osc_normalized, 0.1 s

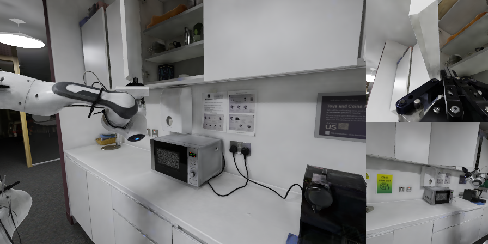R 536 50 643, 39 51 77, 80 -60 0, 0. Camera 7 -691 533, 77 63 -13, 63 -78 -2

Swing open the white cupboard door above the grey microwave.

[-0.113, 0.125, 0.002, 0.005, 0.001, 0.056, 1.00]
